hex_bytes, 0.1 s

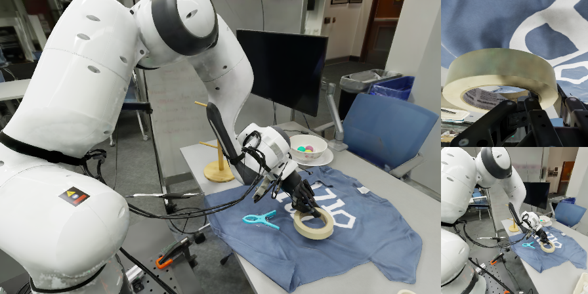R 277 565 544, 63 70 -34, 45 2 89, 23. Camera 637, -3 50 87, 100 5 0

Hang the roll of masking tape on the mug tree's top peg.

80B7FF7237CE73B7C1FFF
